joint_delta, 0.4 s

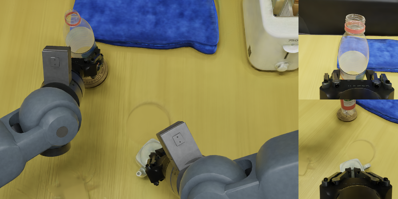R joints 32 65 -91 124 125 -4 58, 367 44 86, 42 29 -86, 56 -83 0, 8. L joints 20 -37 34 -108 -88 17 -53, 593 211 94, 78 0 -62, 0 -100 1, 60. Camera 115 42 932, 40 2 -92, 5 -100 0

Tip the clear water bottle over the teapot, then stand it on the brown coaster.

R497500499498496501500492 L502498503505504497503490
